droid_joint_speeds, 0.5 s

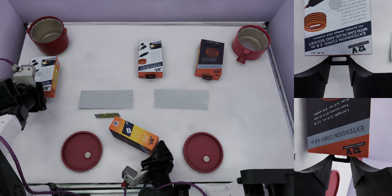R joints 89 96 31 20 65 -37, 168 -31 73, 91 28 -30, 34 -11 93, 37. L joints 21 86 45 -3 13 15, 361 409 66, 72 3 -69, 2 -100 -3, 39. Camera -2 28 854, 42 -3 -91, -3 -100 2

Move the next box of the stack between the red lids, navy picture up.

[0.00, 0.12, -0.03, 0.16, 0.00, 0.00, 0.63, 0.00, 0.19, -0.15, 0.33, 0.01, 0.00, 0.61]
